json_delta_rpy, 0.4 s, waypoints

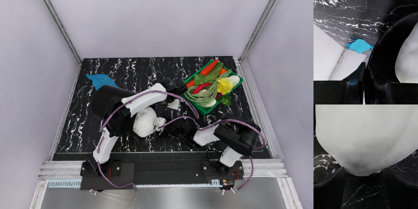R 211 26 55, 41 84 -35, 89 -30 33, 62. L 340 54 138, 45 31 -84, -89 24 -39, 7. Camera -183 8 936, 52 1 -86, 0 -100 -2

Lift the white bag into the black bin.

{"right": {"position": {"x": 17.1, "y": 30.8, "z": 21.1}, "rotation": {"roll": 6.3, "pitch": -3.4, "yaw": -4.2}}, "left": {"position": {"x": 0.9, "y": -9.8, "z": -1.9}, "rotation": {"roll": -2.5, "pitch": -0.5, "yaw": 0.0}, "grip": 0.00}}
